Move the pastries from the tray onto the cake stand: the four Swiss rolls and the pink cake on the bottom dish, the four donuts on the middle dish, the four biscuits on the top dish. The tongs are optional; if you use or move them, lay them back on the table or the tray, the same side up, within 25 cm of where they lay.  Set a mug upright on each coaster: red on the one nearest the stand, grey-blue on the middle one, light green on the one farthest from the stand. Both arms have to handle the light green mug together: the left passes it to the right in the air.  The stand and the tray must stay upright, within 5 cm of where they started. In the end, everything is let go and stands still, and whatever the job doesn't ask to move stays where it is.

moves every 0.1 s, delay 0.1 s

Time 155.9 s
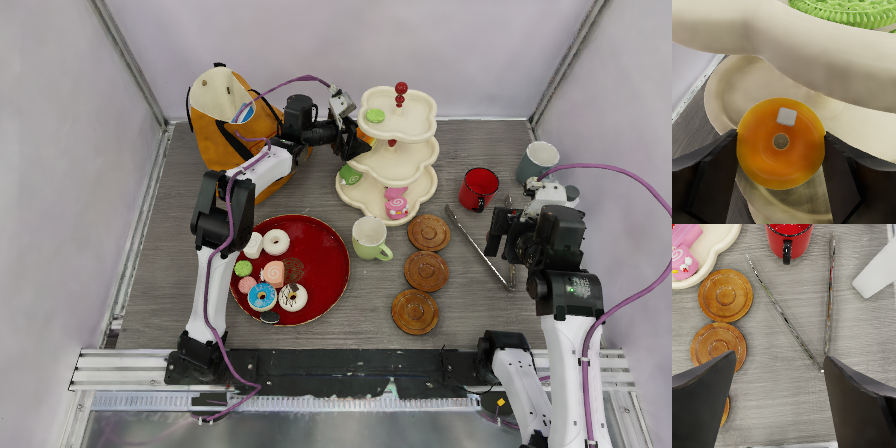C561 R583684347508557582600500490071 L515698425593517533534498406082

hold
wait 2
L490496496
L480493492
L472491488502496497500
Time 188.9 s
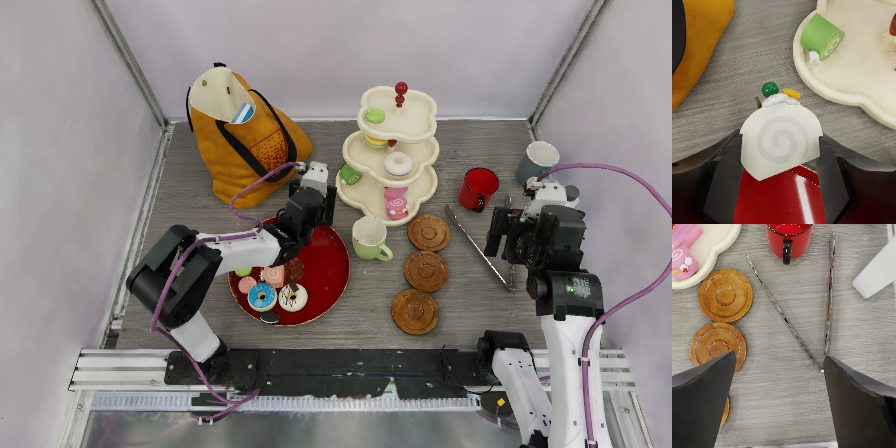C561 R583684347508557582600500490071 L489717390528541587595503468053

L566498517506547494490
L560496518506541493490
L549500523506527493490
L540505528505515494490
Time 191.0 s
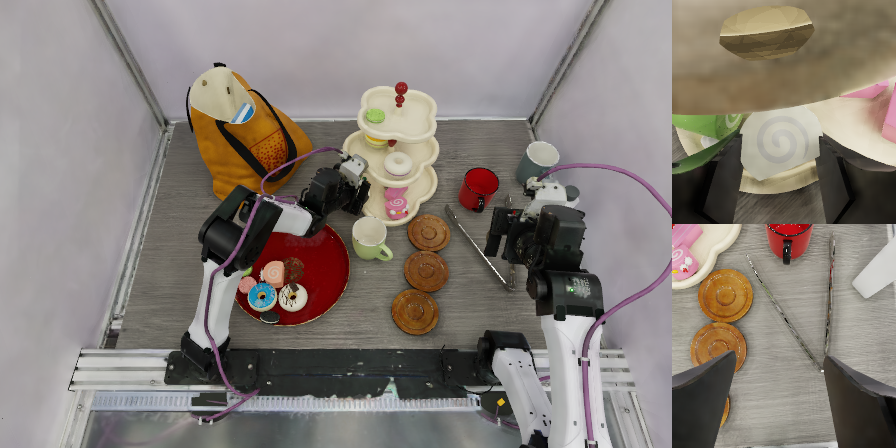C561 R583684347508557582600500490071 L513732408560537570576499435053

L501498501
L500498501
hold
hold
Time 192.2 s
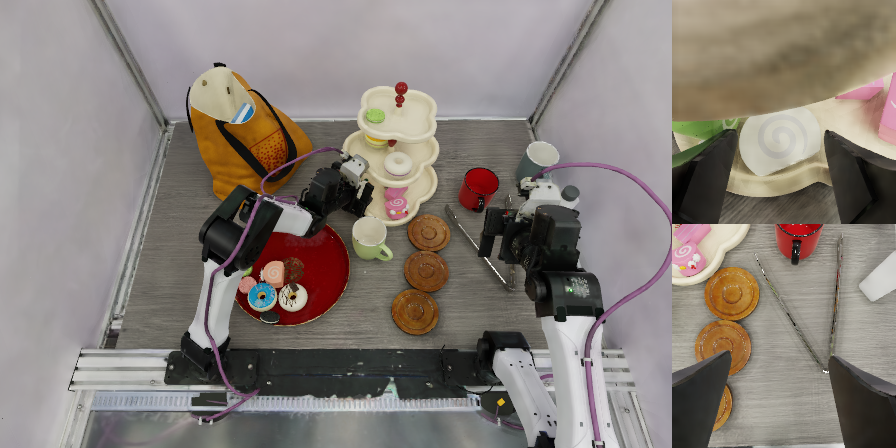C561 R579684347503557582600499497080 L513732408562536570575499434071

R463512496500494501500 L487474482
R463513497501496501500 L480464473
R458512500502495502500 L468459463499499500500
R452510503503493503500 L461461460499497501500
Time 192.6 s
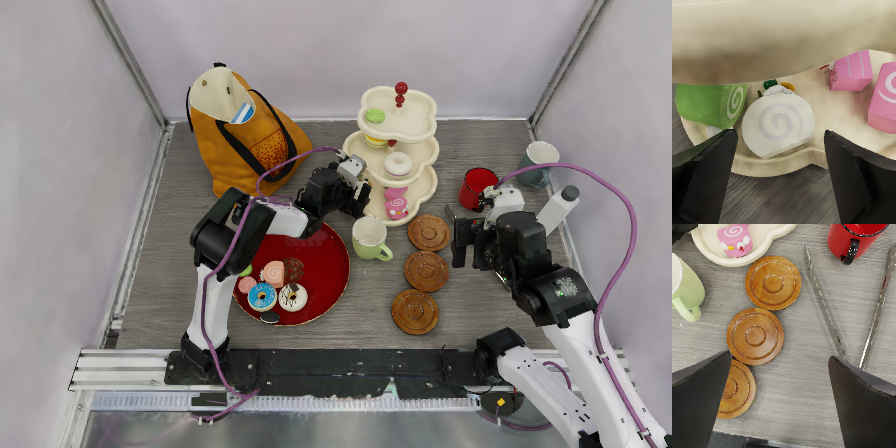C561 R562687344487557581599500516080 L510725403562536570575499434071

R437508503504487504500 L442475456494489504500
R421510503503480504500 L427489453490482507500
R407511499503473504500 L416496450486478509500
R400511496504469505500 L412499448485476509500
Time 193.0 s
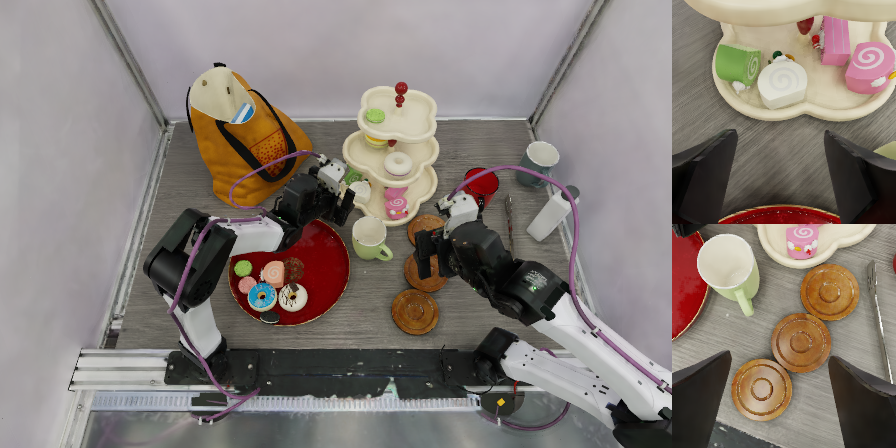C561 R539691342467557575592501540080 L495714389554539574580500441071

R398511492505467505500 L414501444484477509500
R397511488505464505500 L416504440483478508500
R399509487505463504500 L418509438481480508500
R399509486505463504500 L420512436480481508500
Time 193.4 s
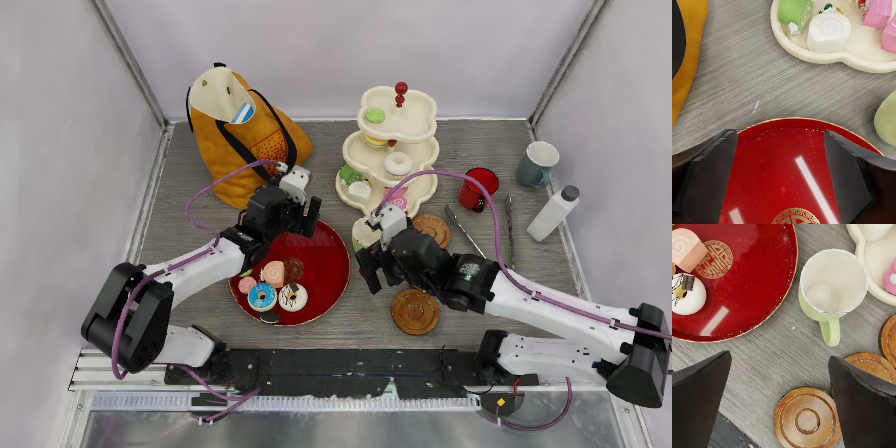C561 R510700339445559559573501568080 L473706376539546580590501456071

R400505485504463504500 L425514436479482507500
R399499483504462505500 L429515435479484507500
R409500484504466505500 L433517434478485506500
R420506485503469503500 L435518433477487505500
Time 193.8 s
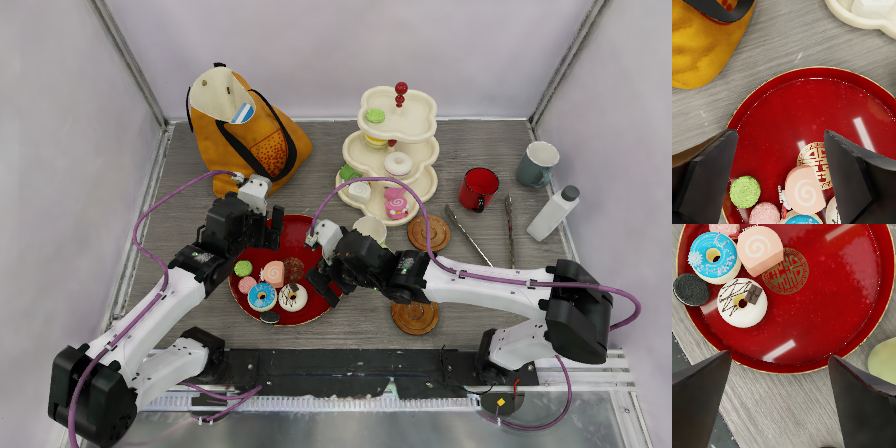C561 R483708335431562537547500588080 L452700363524552582596501471071

R437511491504479505500 L443514435478490503500
R447513498504486508500 L451506439481493501500
R471518500502494505500 L462497450486496499500
R488521499500498501500 L469494459490498498500
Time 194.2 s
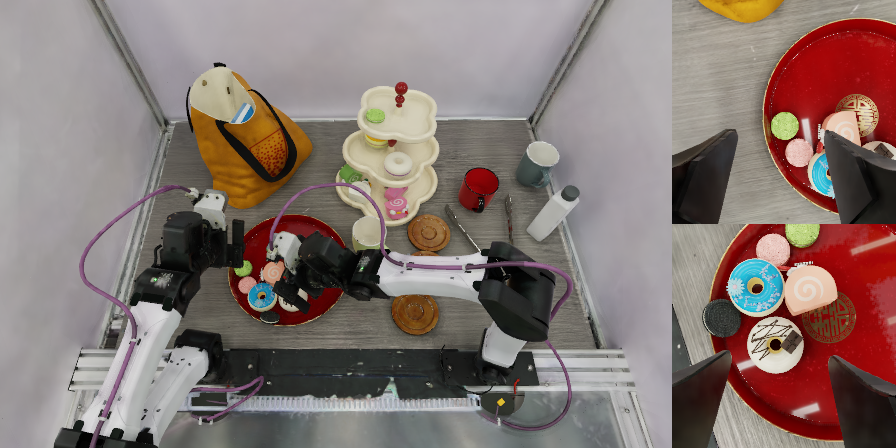C561 R469717334426562526533500594080 L433697350510560579599500488071

R495511498 L476495466492500498500
R497505497 L480497470493501498500
R498504497 L484498472494502497500
R499505497 L487496473495502497500
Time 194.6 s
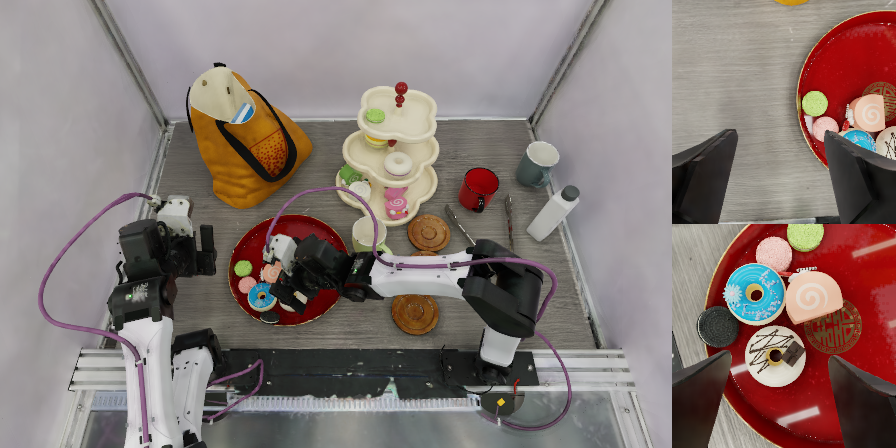C561 R468719334426561526533500594080 L421692343502562579600500497071

R499505497 L490497474496503497500
R499505497 L493498476496505496500
R500505497 L487499480496499496500
R500505497 L481499485496492496500
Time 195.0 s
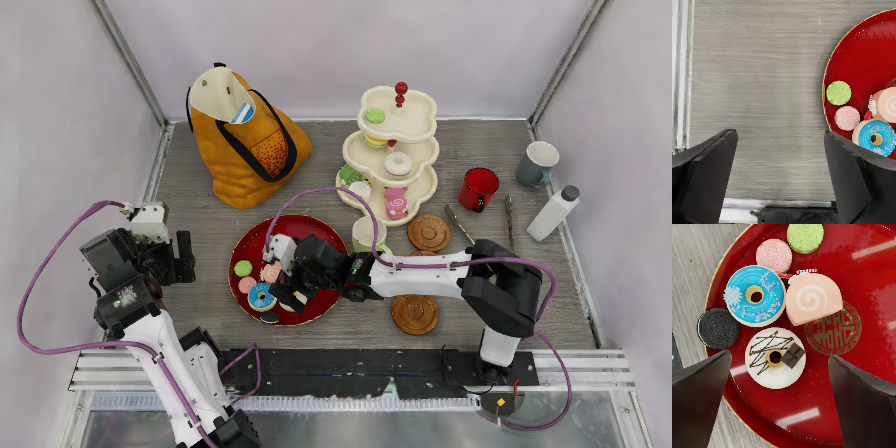C561 R468719334425561526533500594080 L412688337495562578600503505071

R500503497 L491501491497495496500
R500501498 L501503494498499496500
L508505496498502495500
L510506496498502494500
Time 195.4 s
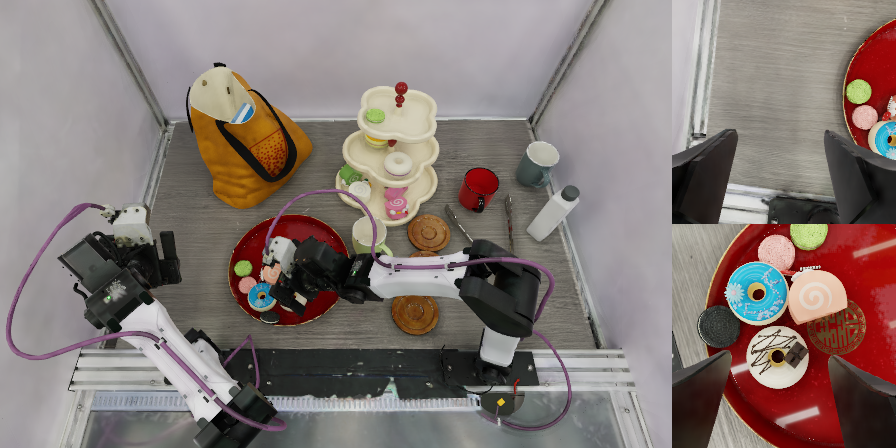C561 R468720334426562526533500594080 L407687336489563577599504511071

L510506496498501494500
L509505497498501494500
L508505497498501495500
L506503498499501496500
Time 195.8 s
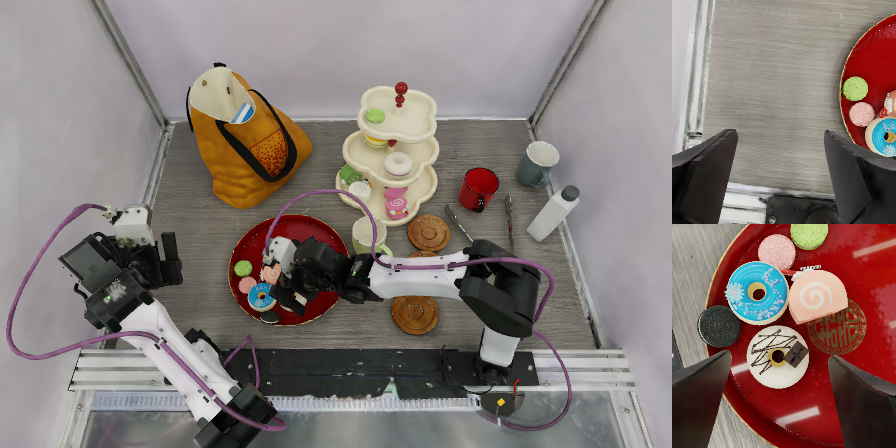C561 R468720334426562526533500594080 L409688335492564576600502510071

L504502499
hold
hold
hold
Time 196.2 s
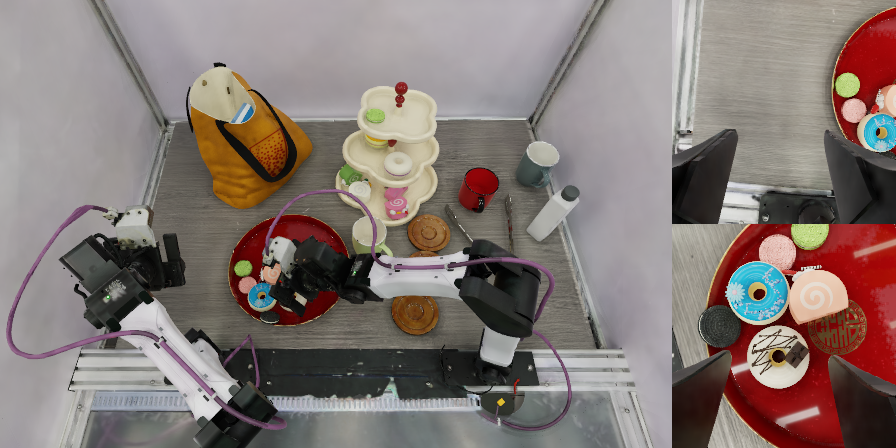C561 R468720334425562526533500595080 L410688335494565576600499509071

hold
R498508499
R496516498
R496524498500500501500
R496529499
R496529501
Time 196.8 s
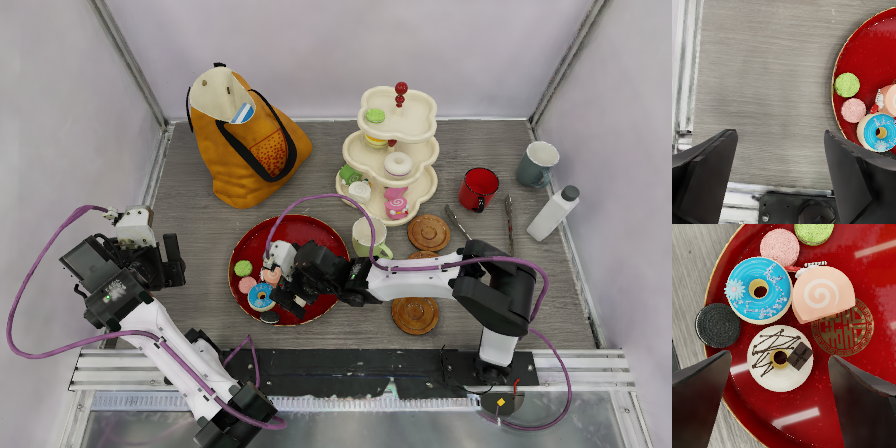C561 R468726333426562525532500595080 L410688335494565576600499509071

R494525503501501503500
R494521503501501503500
R496520502
R496512502
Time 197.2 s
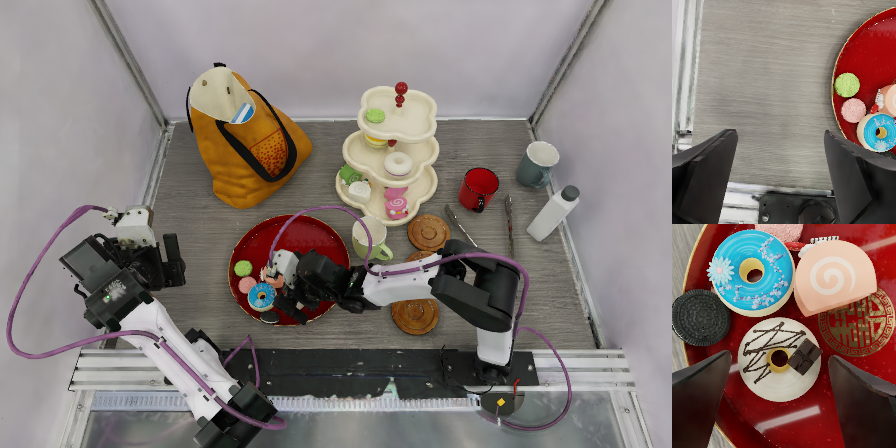C561 R468734333426563525532500595080 L410688335494565576600499509071

R496505502
R496500502
R496499502
R498501501
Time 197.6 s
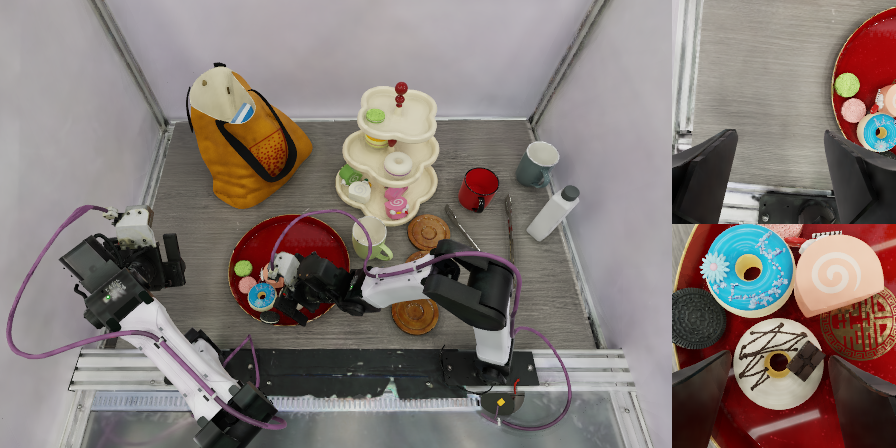C561 R467735333425561525532500595080 L410688335494565576600499509071

R500503500
R501503500
hold
hold
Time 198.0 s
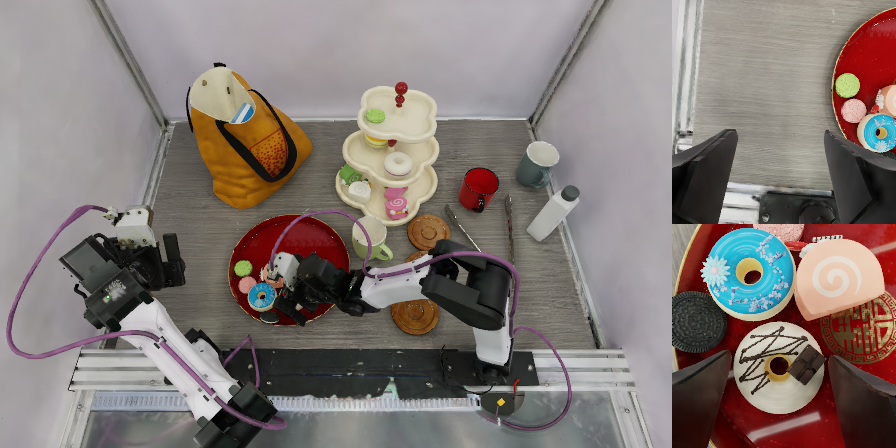C561 R467736333424560525532500595080 L410688335494564576600499509071

hold
R501500500500500499467
R501500500500500499467
R501500500500500499476
R501500500500500499488
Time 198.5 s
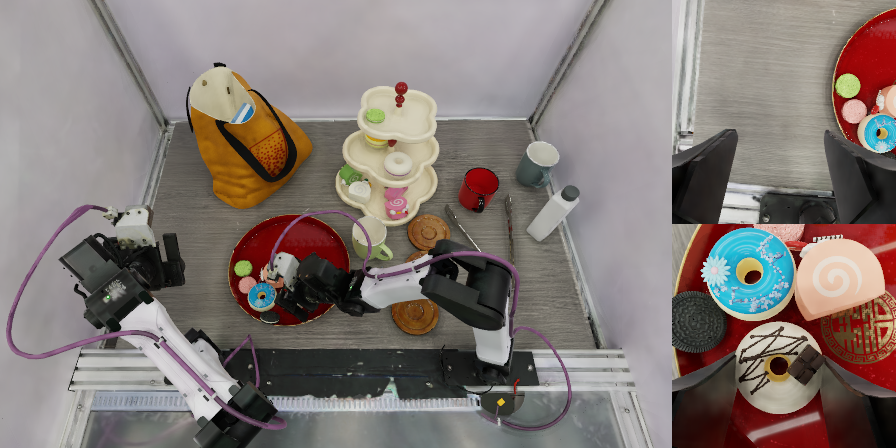C561 R467736333424560525532500595060 L410688335494564576600499509071

R501500500500500499488
R501500500500500499488
R502491500500500498490
R504483499499500497490
R507470498499501495490
R509457498499501495490
R514444499499499496490
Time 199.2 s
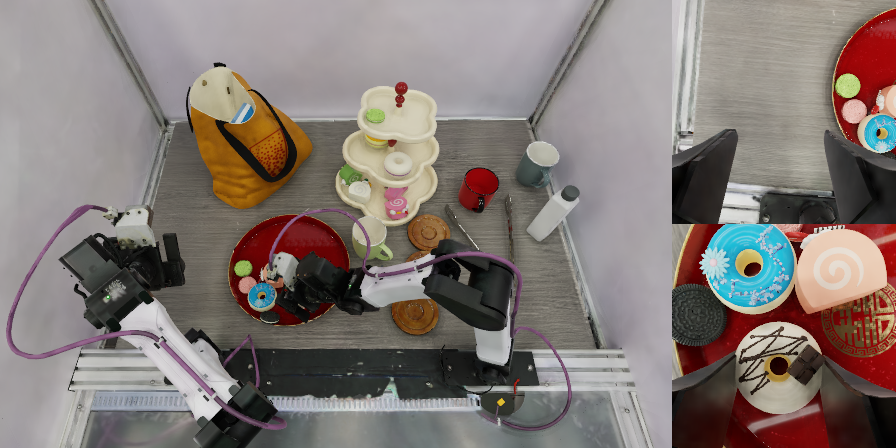C561 R469735332428565524532500595060 L410688335494564576600499509071

R517436502499498498490
R532438507499494499490
R546446511498490498490
R566454516497489496490
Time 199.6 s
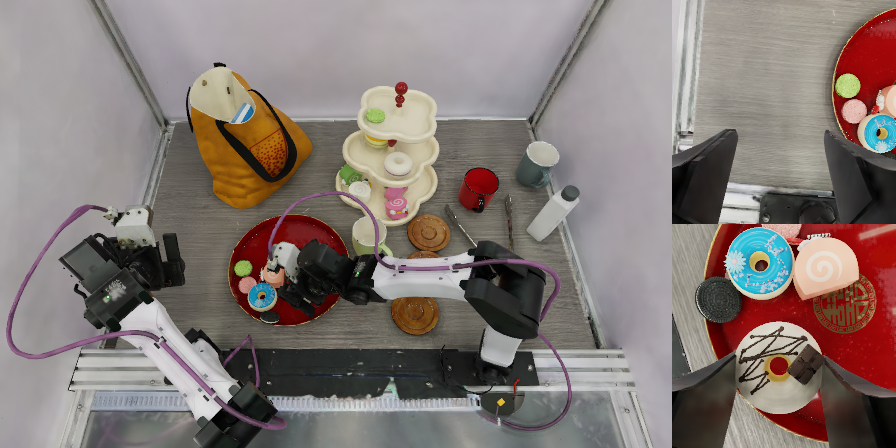C561 R476719333430568522530501595060 L410688335494564576600499509071

R577461515496488494490
R582465511496488495490
R584469508495488495490
R580471510496490499490
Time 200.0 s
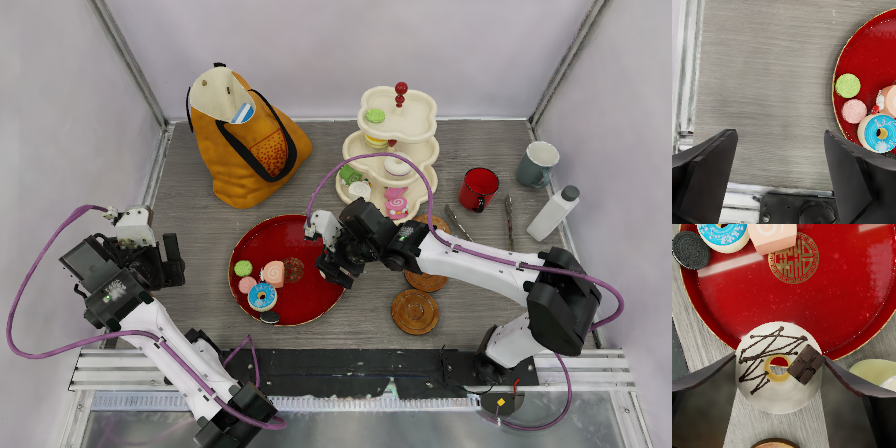C561 R496707342431570519528501596060 L410688335494564576600499509071

R576472513497491502490
R567469520501495507490
R559465526504498512490
R551460536510503518490
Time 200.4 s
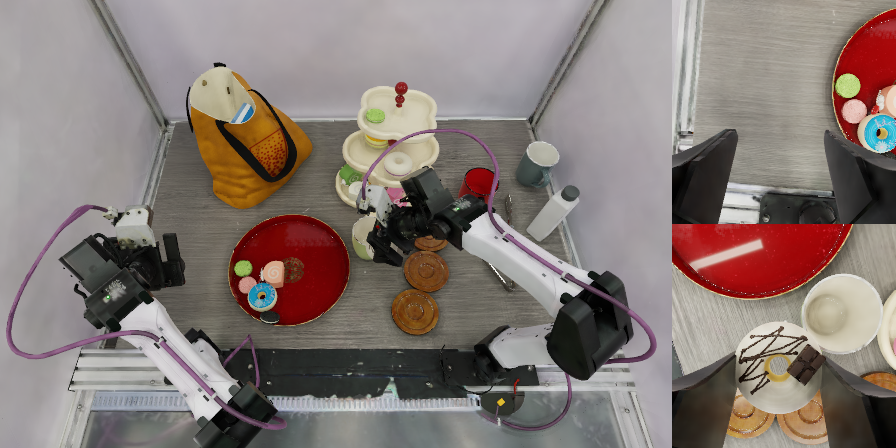C561 R524701352432571520533504594060 L410688335494564576600499509071

R545456544515506522490
R542458551518506523490
R539461556520505523490
R535466565520501523490
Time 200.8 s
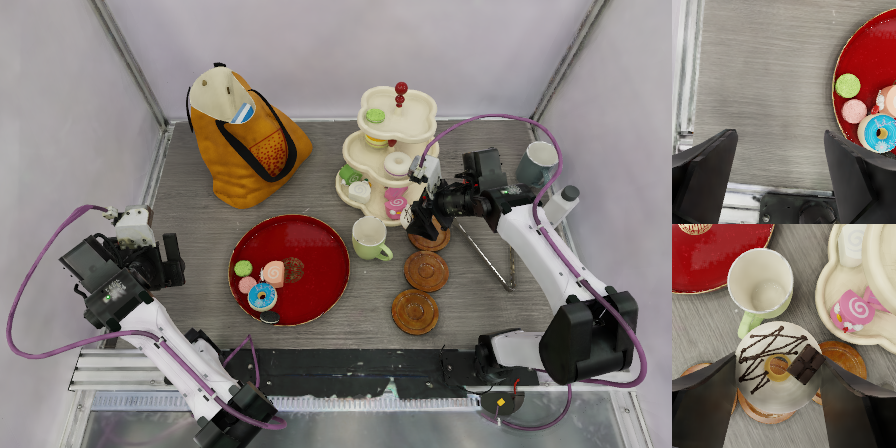C561 R542693368427556539547501588060 L410688335494564576600499509071

R532471573519499522490
R527474581517496521490
R523471584518495521490
R519471580517494519490
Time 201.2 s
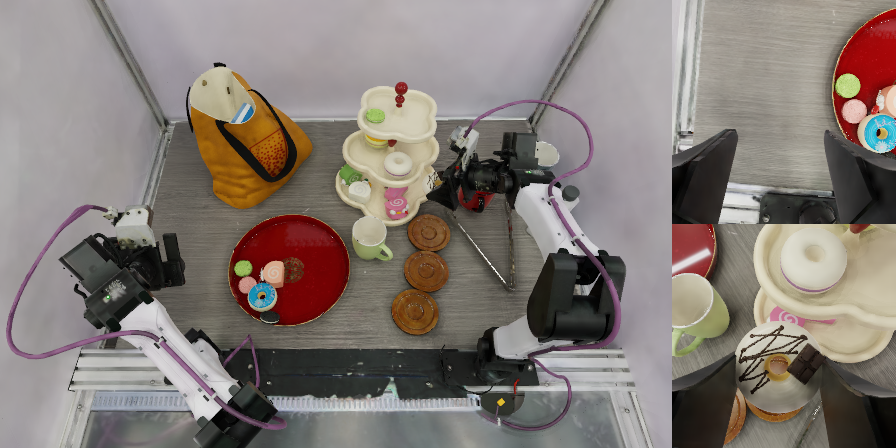C561 R554694392421539548553502585060 L410688335493564576600499509071

R518474574515495517490
R513479561511495514490
R509483551509495512490
R496489534506492508490
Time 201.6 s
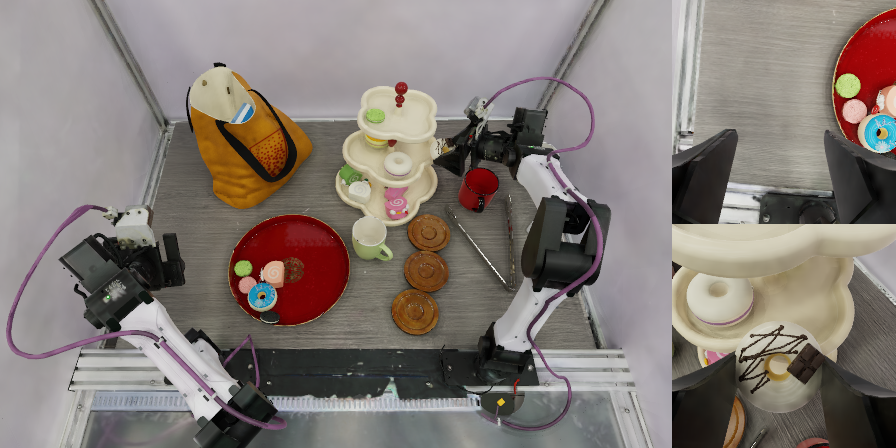C561 R559694414417526550552502585060 L410688335493564576600499509071

R484494522504489505490
R475496514503487503490
R467498509502486502490
R469501506503487502490
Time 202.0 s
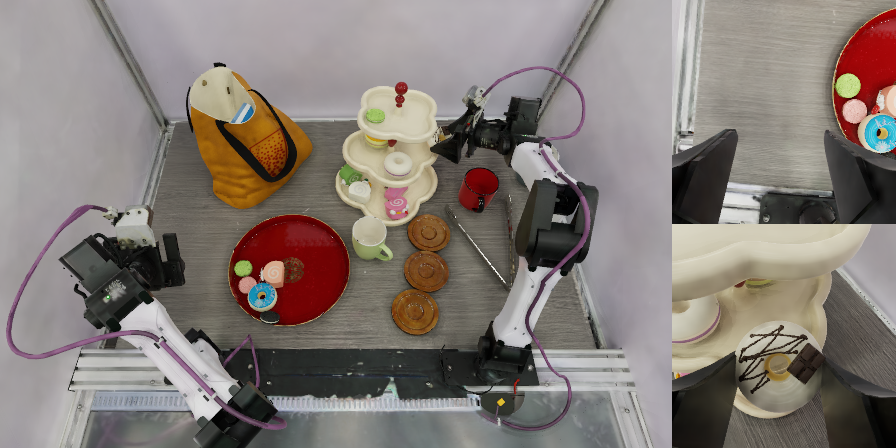C561 R555696422414523545547502588060 L409688335493564576600500509071

R476504505504490502490
R486507502503493502490
R492508502503495502490
R495503501503496502490
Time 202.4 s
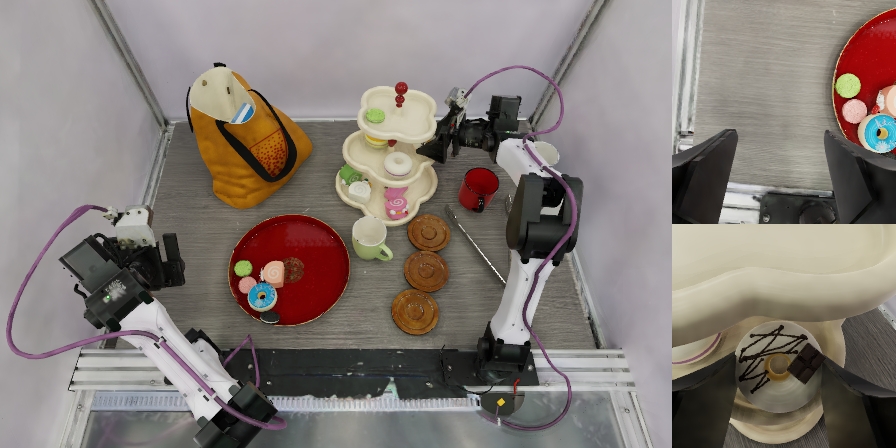C561 R549700423412524540542503591060 L409688335493564576600500509071

R497500500504496502490
R498498499503496502490
R498497498503496502490
R498497497502496502490
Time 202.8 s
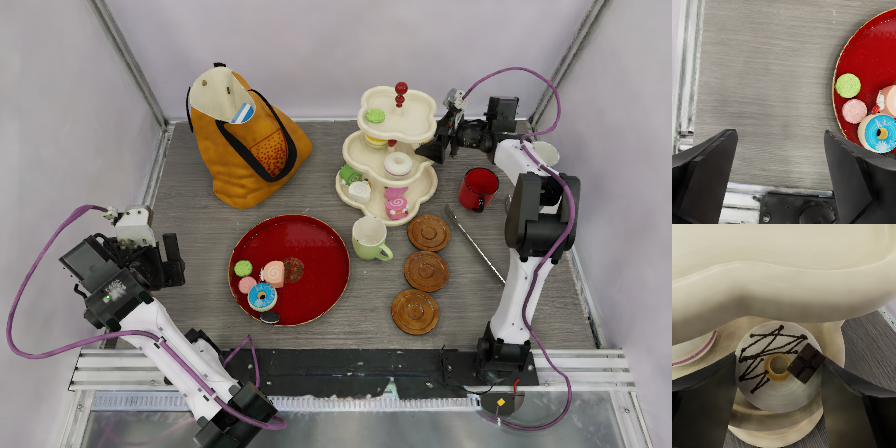C561 R549700423411523540542502591060 L409688335493564576600500509071

R498497497502496502490
R498497498502497502490
R499497498502497502490
R500498499
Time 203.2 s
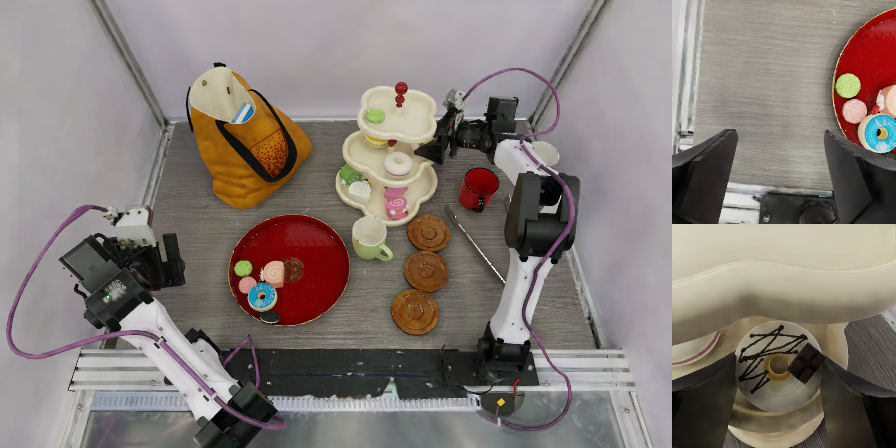C561 R548700423410521538539501592060 L409688335493564576600499509071

hold
hold
hold
hold
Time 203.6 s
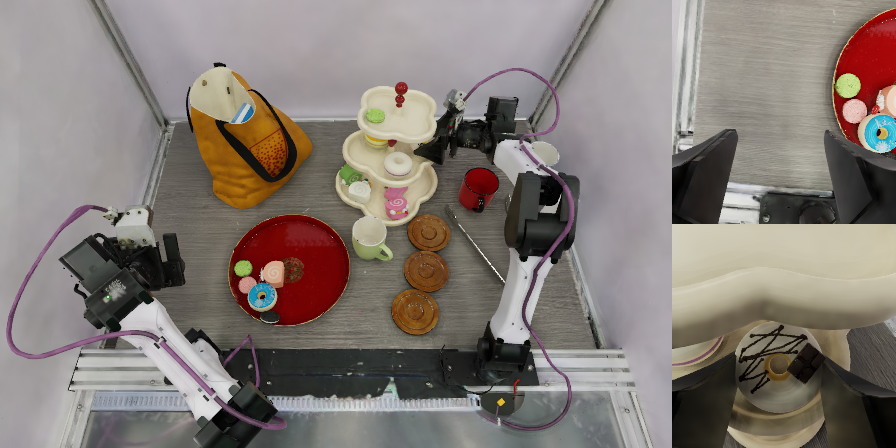C561 R548700423409520537538501593060 L410688335493564576600499509071

hold
R500500500499501500524
R500500500499501500524
R500500500499501500520
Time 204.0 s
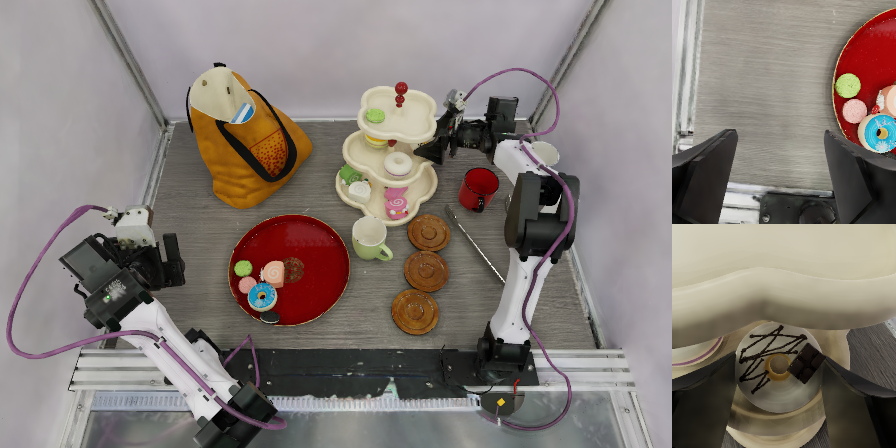C561 R548700423409520537538500593081 L410688335493564576600499509071

hold
R501499499
R502497499
R505491496497501500500
R507484494497501500500
R521476492498506500500
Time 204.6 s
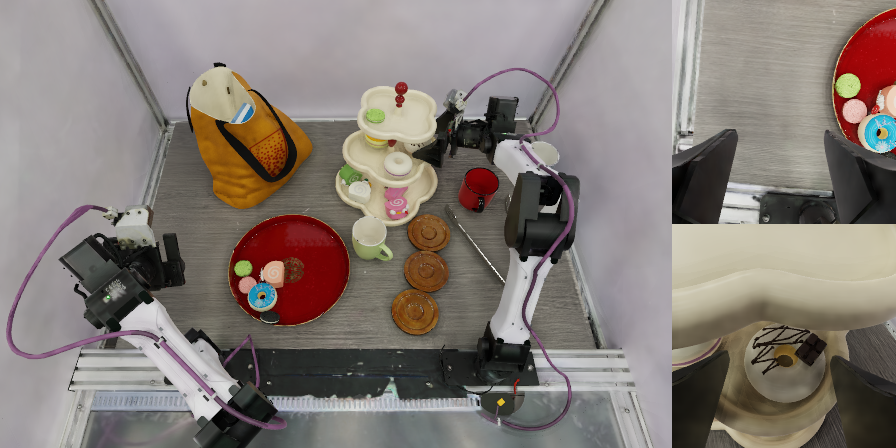C561 R548700422409520537538501593083 L410688335493564576600499509071

R534467492502512500500
R540462488504513499500
R539461483504514499500
R519470471502504497500
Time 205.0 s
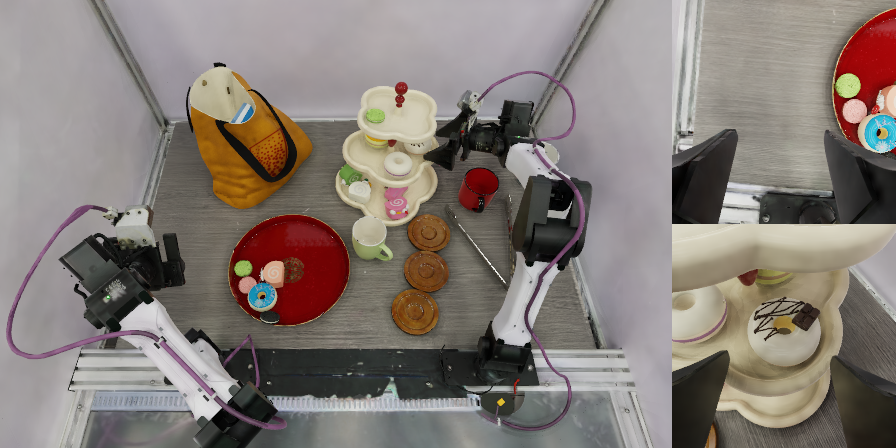C561 R558696419413520545546504589083 L410688335493564576600499509071

R501485456498496495500
R486494442495490493500
R478499430494486493500
R473496423494483492500
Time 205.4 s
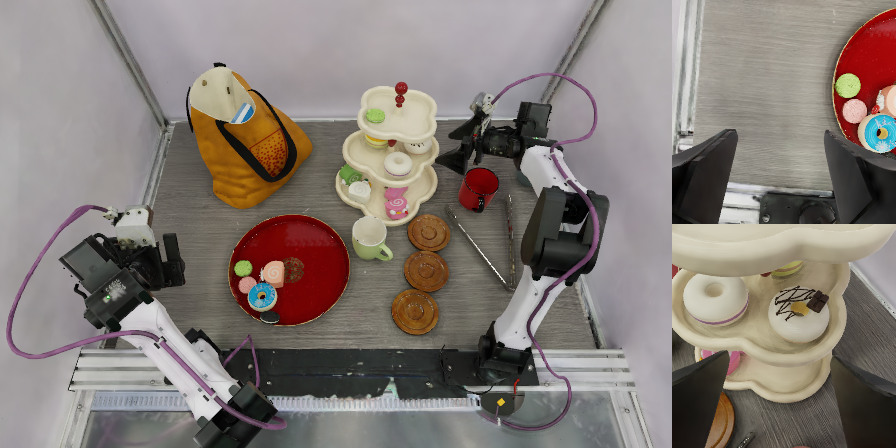C561 R559694408413526542544503590083 L410688335493564576600499509071

R469492419495481491500
R464491419496479491500
R461493418496479490500
R452494430498482491500
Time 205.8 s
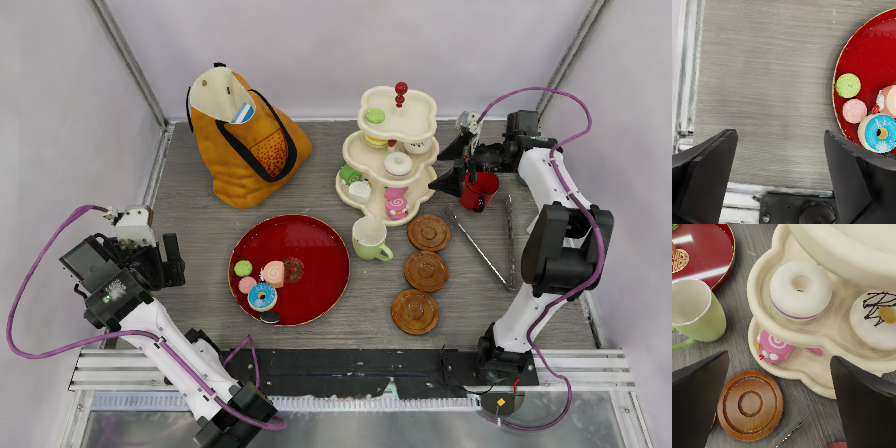C561 R549691389409533524526502596083 L410688335493564576600499509071

R447495442500485492500
R436493456502487495500
R429492468503490497500
R421494476503491499500
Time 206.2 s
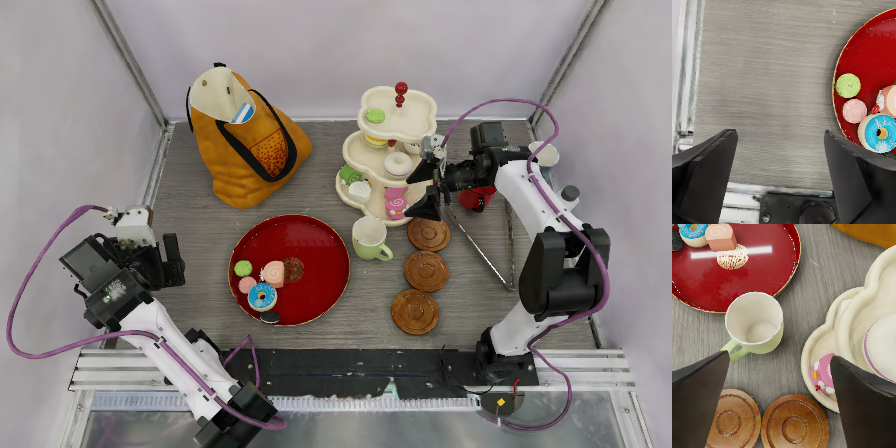C561 R529691372408538506507501600083 L410688335493564576600499509071

R417495480503491500500
R418502478502490498500
R419510477502488495500
R423524475500486489500
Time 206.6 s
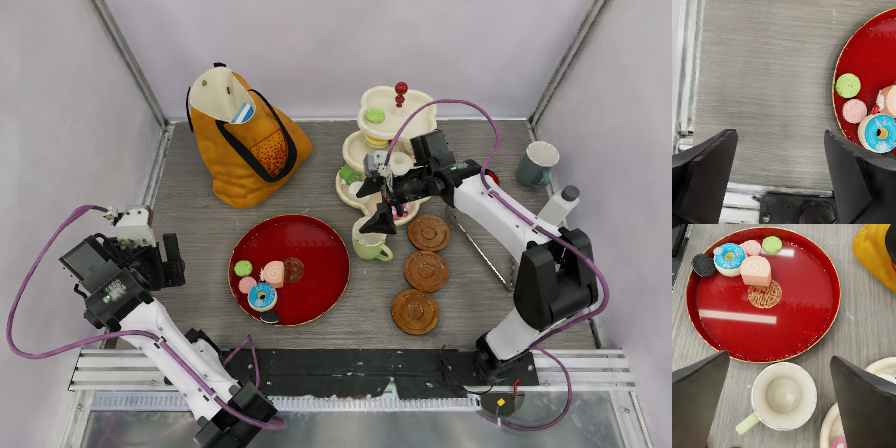C561 R502692361408539490488499599083 L410688335493564576600499509071

R425529475501484485500
R431530474504483482500
R438533471505481479500
R447534472505482479500
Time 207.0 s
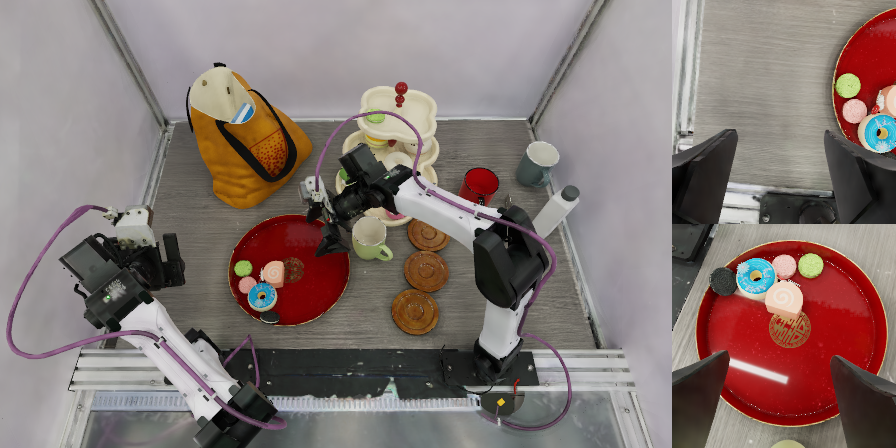C561 R476702351419550471467502594083 L410688335493564576600499509071

R453534474504482480500
R458532486506488489500
R457527498509491499500
R476524500505496501500
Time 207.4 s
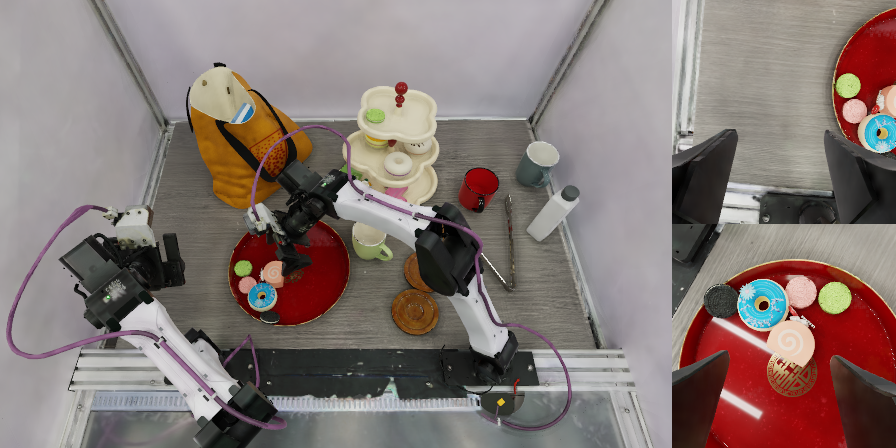C561 R460712345431560460453503588083 L410688335493564576600499509071

R487517502503498502500
R494505503503500502500
R497500502
hold
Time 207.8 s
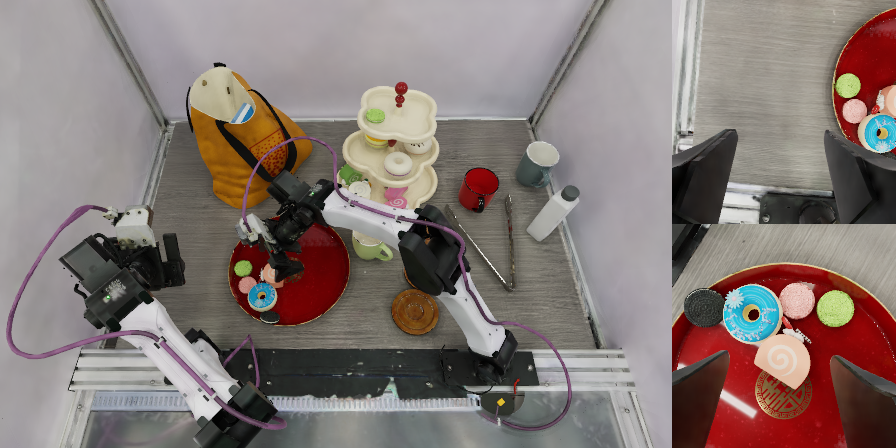C561 R456718345431560460451501587083 L410688335493564576600499509071

hold
hold
hold
hold
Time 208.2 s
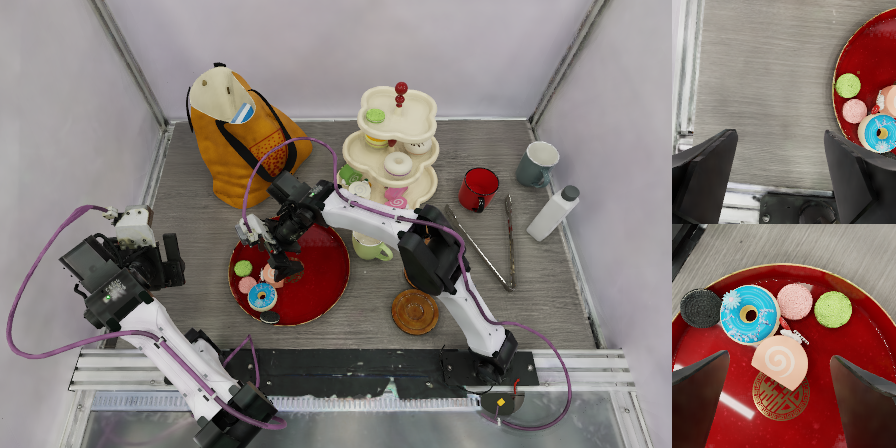C561 R456718345431560460451501587083 L410688335493564576600499509071

hold
R500497499
R500497499
R500496499
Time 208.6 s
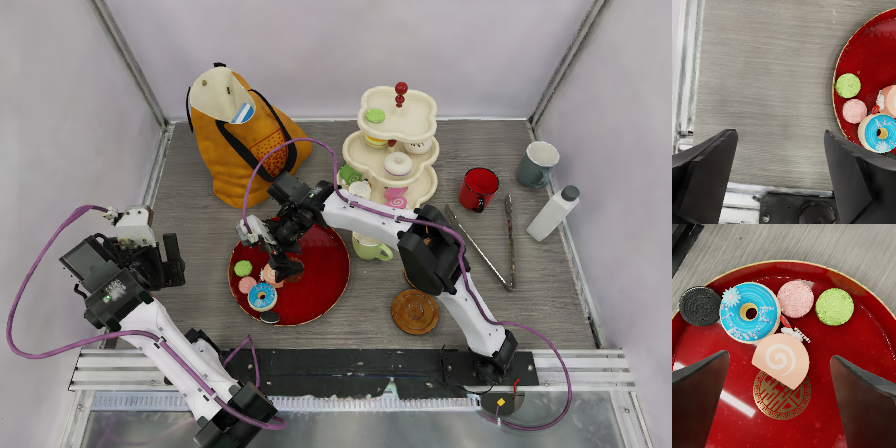C561 R456719345431561460451501587083 L410688335493564576600499509071

R500496499
R500496500
R500495500
R500503501
R500510501
R500515501
R499516502
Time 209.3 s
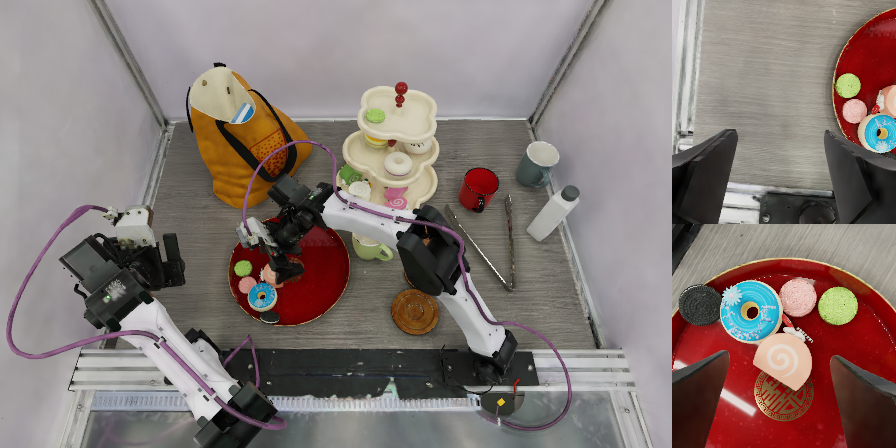C561 R457722345432561460451502587083 L410688335493564576600499509071

R497515504
R496516504
R496518504
R497522504
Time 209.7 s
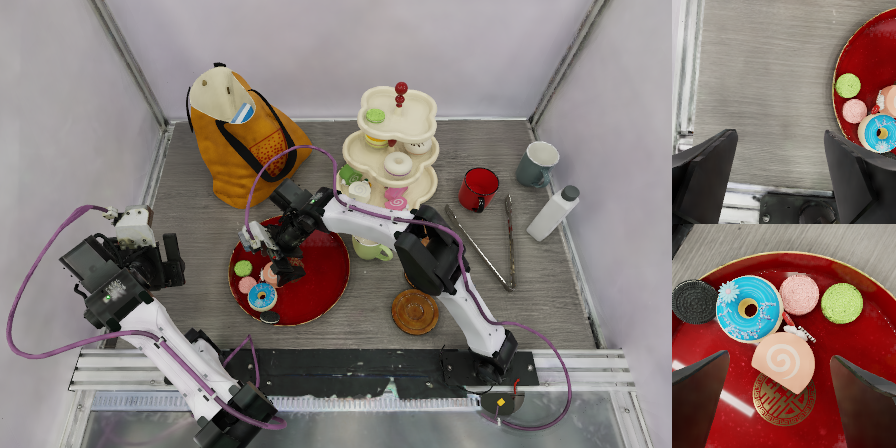C561 R456724345431561461451501587083 L410688335493564576600499509071

R498525503
R498528503
R499531502
R500532502
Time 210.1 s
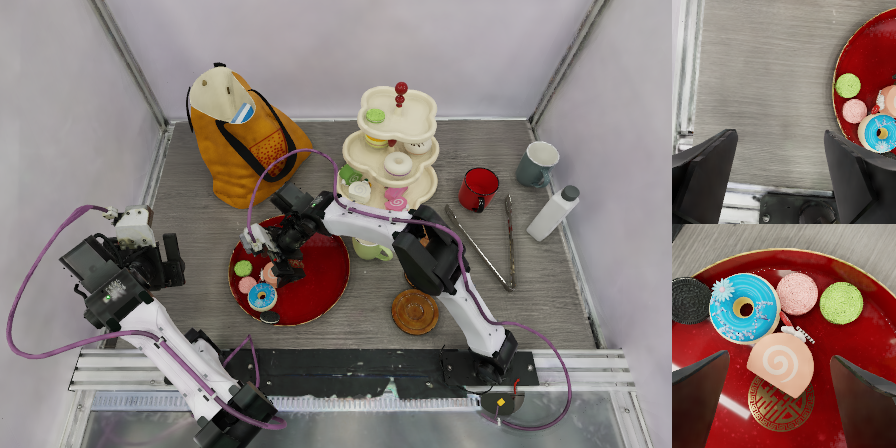C561 R456727345430560461451498587083 L410688335493564576600499509071

R500529501
R501525501
R500520502
R500518502
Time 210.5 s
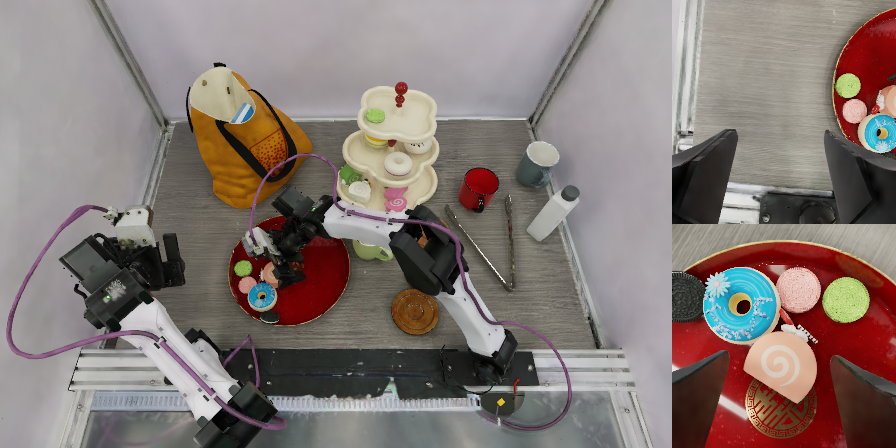C561 R456729345430560461451498587083 L410688335493564576600499509071

R501519501
R501519501
R501517501498500498500
R502512500
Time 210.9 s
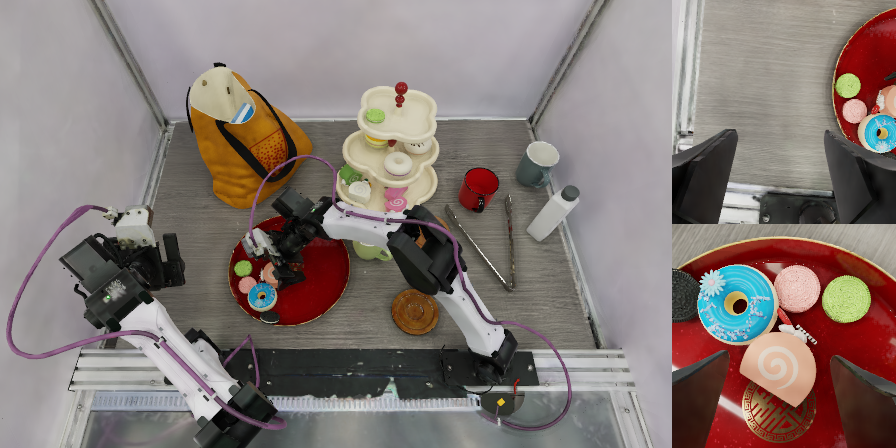C561 R456733345431561461451500587083 L410688335493564576600499509071

R501504501
R500498501
R499496501
R499496500
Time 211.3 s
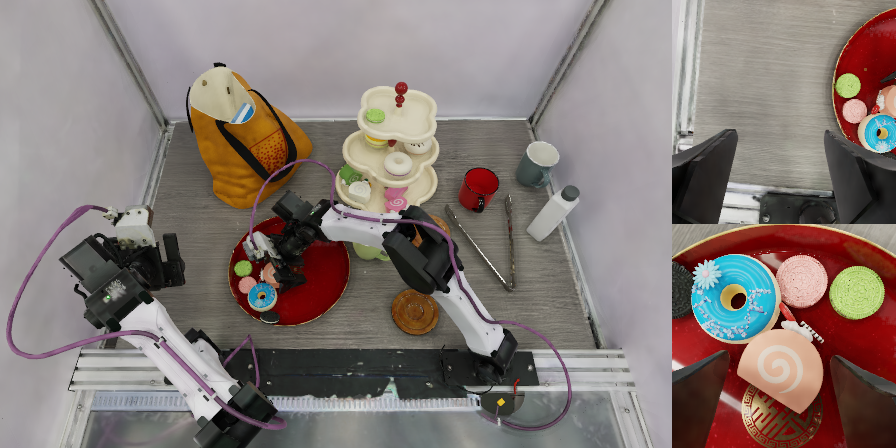C561 R456735345431561460450501587083 L410688335493564576600499509071

R499496500
R499496500
R499496500
R499496500
R499497500
R499497500
R499496500500500500460
R500496500500500500460
R500497500500500500464
R500497500500500500482
